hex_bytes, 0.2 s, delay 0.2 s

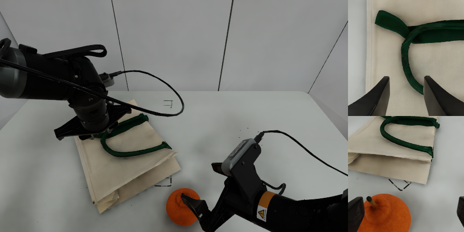R 58 393 201, -64 50 59, 69 3 72, 100. L -198 363 331, -23 90 37, 86 1 51, 37. Camera 496, -1 69 73, 100 1 0

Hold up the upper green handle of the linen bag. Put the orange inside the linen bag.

7C77A07CA8447CE7EC000800800800800800800A30
